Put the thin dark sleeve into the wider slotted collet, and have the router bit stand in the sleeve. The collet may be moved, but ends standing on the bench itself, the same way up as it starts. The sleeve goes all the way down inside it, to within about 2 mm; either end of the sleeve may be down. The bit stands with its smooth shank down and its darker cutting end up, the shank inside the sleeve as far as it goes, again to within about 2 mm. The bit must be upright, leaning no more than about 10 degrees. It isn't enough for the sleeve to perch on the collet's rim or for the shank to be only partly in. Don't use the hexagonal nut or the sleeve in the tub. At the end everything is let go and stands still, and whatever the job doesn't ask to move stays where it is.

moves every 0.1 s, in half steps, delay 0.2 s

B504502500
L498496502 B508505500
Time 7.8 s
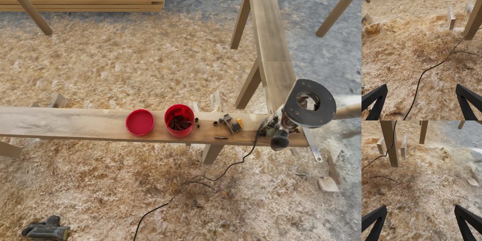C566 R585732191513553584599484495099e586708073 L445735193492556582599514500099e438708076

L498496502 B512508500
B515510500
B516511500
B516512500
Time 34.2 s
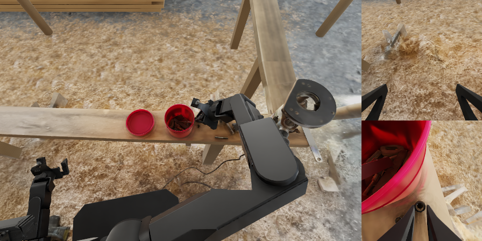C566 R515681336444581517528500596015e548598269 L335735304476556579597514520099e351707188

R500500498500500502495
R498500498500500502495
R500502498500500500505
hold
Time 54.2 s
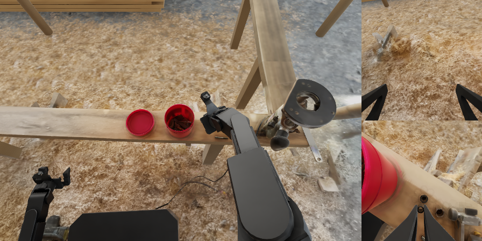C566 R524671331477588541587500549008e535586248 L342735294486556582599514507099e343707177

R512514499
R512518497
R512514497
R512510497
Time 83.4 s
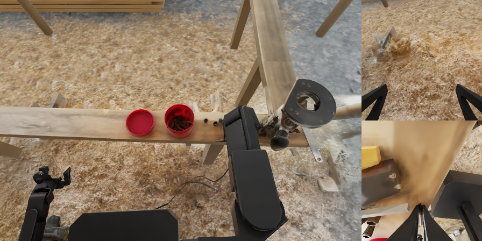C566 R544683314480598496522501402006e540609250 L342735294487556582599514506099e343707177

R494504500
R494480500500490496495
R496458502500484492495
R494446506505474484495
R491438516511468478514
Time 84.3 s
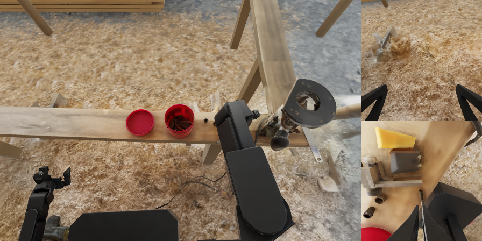C566 R542674316499600498548498412000e540602249 L342735294487556582599514506099e343707177

R490470510515468481500
R500500500500500500500
R500500500500500500500
R510494508504498494500
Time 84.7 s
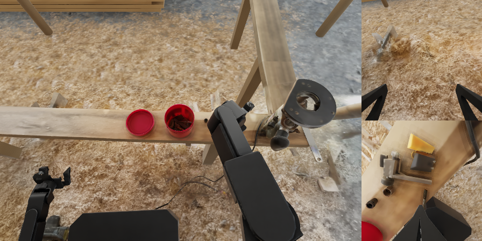C566 R541671317509599505561498421000e541600246 L342735294487556582599514506099e343707177

R496494504502494498500
R494494502
R498492502
R498492502
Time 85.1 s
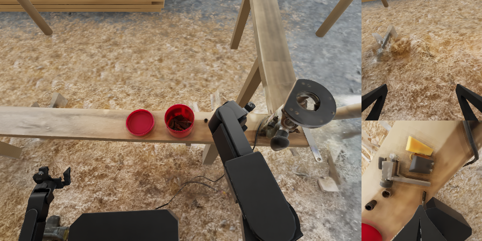C566 R543671317511599505561498421000e541600246 L342735294487556582599514506099e343707177

R498492502
R496498498496504510520
R494502494487508519520
R504504494485512521516
R506504498487512521500
R504508498487512523500
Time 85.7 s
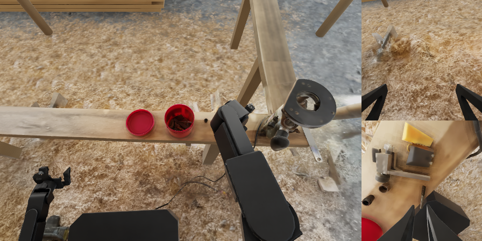C566 R541672315500600497559498420019e541600247 L342735294487556582599514506099e343707177

R506512498487514521500
R508516498491510512500
R508516500498506504500
R502516502
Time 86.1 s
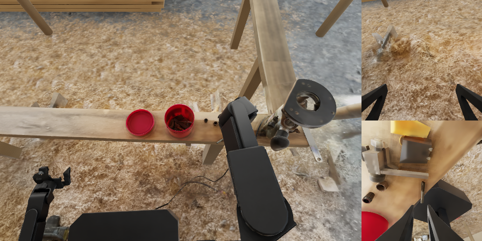C566 R542673315486598490555499416019e539601250 L342735294487556582599514506099e343707177

R500518500
R498516502
R496510504
R498506506
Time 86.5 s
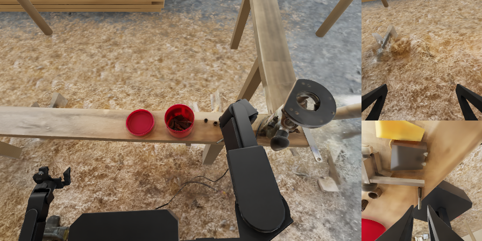C566 R542676314486598489554498416019e539602251 L342735294487556582599514506099e343707177

R498502506
R498498506
R496498506
R496498506
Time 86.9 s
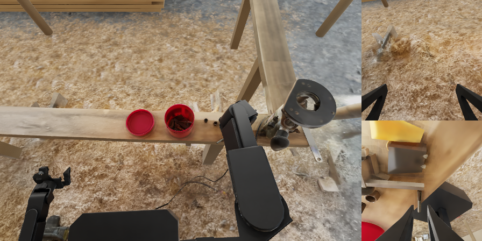C566 R542677314486598489554498416019e539603251 L342735294487556582599514506099e343707177

R498500504
hold
hold
hold
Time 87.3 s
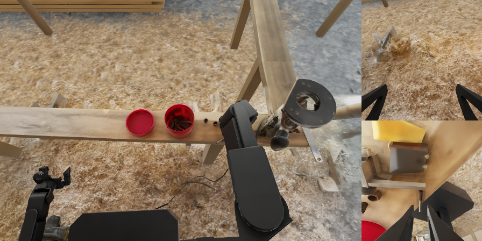C566 R542677314484598490553500415019e539603251 L342735294487556582599514506099e343707177

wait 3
R494492496500508502500
R490486492500514502500
R494494494500508502500
R494502498
R498506498
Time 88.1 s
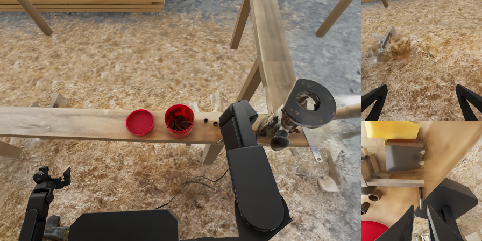C566 R541677314483598490548500412019e539603251 L342735294487556582599514506099e343707177

R500512498
R500514496
R502508496
R504502496
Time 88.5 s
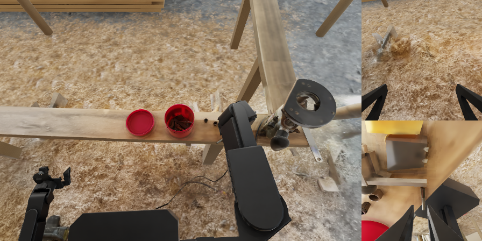C566 R540678314483598490548500412019e539604251 L342735294487556582599514506099e343707177

R504500496
R504500496
R502500498
hold
R506502500
R508506500
R512512501
